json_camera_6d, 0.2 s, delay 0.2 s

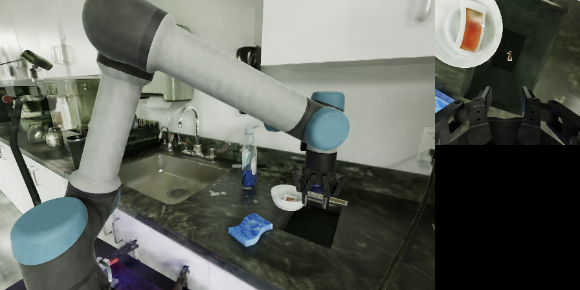R 279 160 610, 1 96 28, 96 6 -27, 41. Camera 410, -1 -96 -28
{"arm": {"position": [0.279, 0.160, 0.610], "rotation": [0.272, -0.276, 0.922, 0.962, 0.063, -0.265], "gripper": 0.041}}

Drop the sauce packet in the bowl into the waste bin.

{"arm": {"position": [0.277, 0.158, 0.616], "rotation": [0.289, -0.273, 0.918, 0.957, 0.074, -0.280], "gripper": 0.041}}
